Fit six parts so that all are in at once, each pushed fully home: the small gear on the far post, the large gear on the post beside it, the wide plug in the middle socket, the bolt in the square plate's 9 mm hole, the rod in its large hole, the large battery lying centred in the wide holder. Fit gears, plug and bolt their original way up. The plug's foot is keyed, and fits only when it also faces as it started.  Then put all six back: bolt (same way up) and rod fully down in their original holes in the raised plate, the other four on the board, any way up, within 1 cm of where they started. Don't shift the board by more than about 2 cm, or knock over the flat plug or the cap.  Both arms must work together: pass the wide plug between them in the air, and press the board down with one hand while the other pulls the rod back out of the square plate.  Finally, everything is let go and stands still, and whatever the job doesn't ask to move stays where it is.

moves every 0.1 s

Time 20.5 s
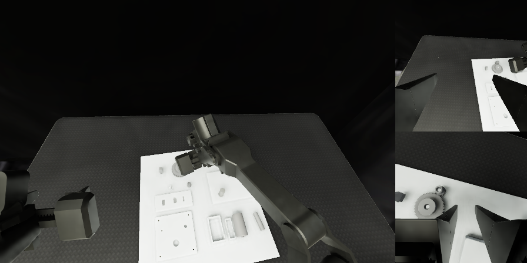C551 R505636334479586546591500541027 L438583283494566575600499508086

R607502519491525497500
R573500508494517499500
R529499502497507500500
R504499500
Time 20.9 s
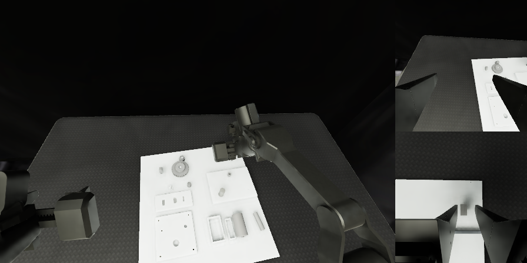C551 R536636338493590542599500516027 L438583283494566575600499508086

R498499500
hold
hold
hold
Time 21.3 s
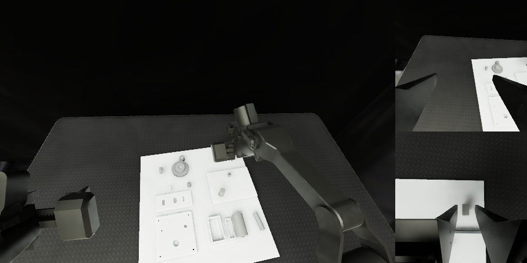C551 R536636338493591542599500516027 L438583283494566575600499508086

hold
R500504500
R500507500
R500510500
R500508501500499500500
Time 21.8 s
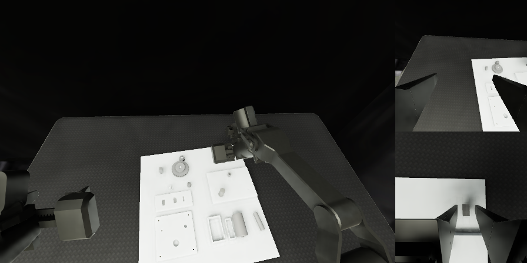C551 R536639338493591542599500516027 L438583283494566575600499508086

R500508500
R499507500
R499506499
R500506500500499500500
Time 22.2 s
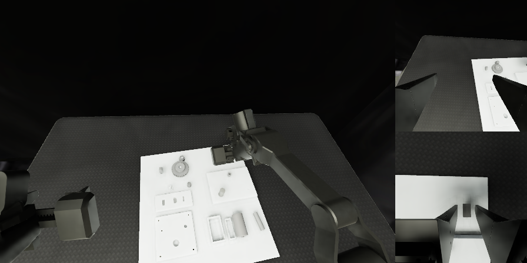C551 R536642338493591542599500517027 L438583283494566575600499508086

R500506500
R500503500
R500502500
hold
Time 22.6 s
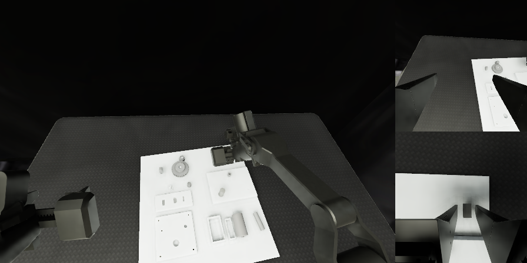C551 R536643338492591542598500518027 L438583283494566575600499508086

R500500500500500500481
R500501499500500500481
R500500500500500500495
hold
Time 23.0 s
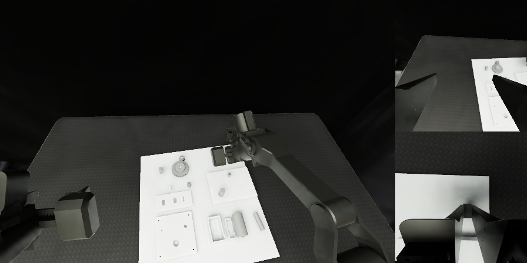C551 R536643338492590542598500518010 L438583283494566575600499508086

hold
hold
R500497499
R500493500
R500490500
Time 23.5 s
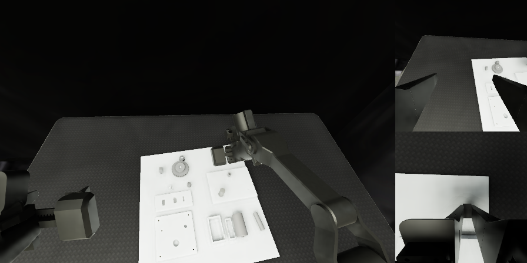C551 R536642338492591541598500518010 L438583283494566575600499508086

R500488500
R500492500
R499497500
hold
